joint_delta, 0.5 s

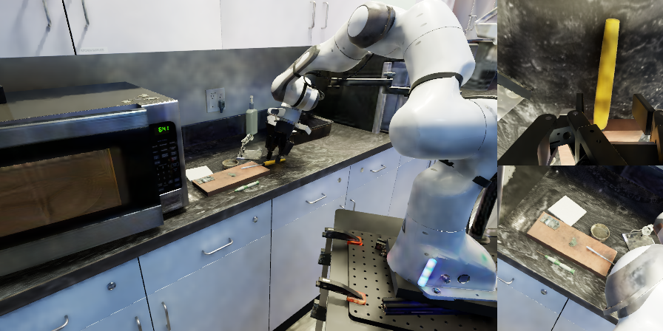R joints -70 44 20 -93 13 126 -118, 453 -473 28, 24 36 -90, -82 57 1, 52. Camera 232 610 496, 26 -87 -41, -96 -28 -1

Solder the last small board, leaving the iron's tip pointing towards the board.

R496516503513505499493499
